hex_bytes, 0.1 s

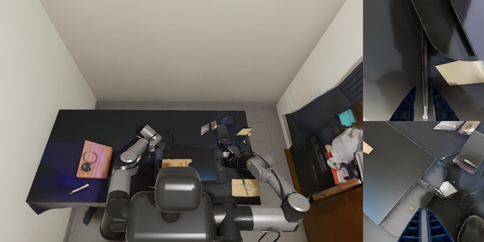R 296 1244 462, -35 85 40, 76 0 65, 6. L -227 1386 653, -15 94 30, -41 22 -88, 21. Camera 1402, 0 86 51, 100 0 0

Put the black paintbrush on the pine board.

800800800800800800F0A8078017FA800800800EA0
